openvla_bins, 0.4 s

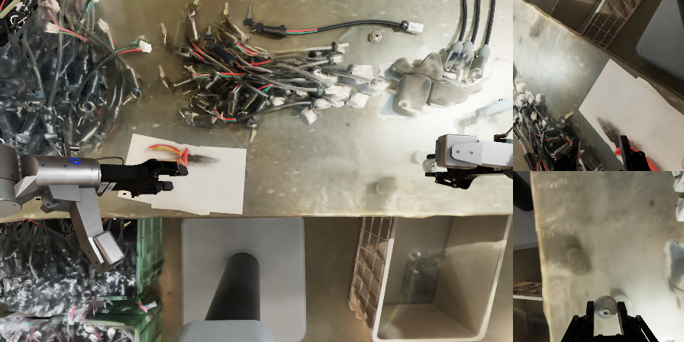R 352 -11 617, -31 4 95, 12 -99 8, 28. L -156 14 580, 68 3 73, -64 51 58, 49. Camera 699, -1 -4 -100

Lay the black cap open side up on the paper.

49 133 111 113 41 156 62 172 126 122 126 195 125 177
